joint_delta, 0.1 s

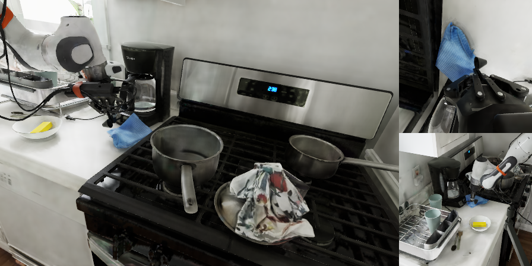R joints 10 17 -4 -122 -8 153 -12, 632 59 57, 23 -5 -97, -41 90 -14, 6. Camera 134 -545 408, 80 38 -46, 47 -87 11

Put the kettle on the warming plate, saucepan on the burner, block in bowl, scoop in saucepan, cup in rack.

R504443505486502447507494
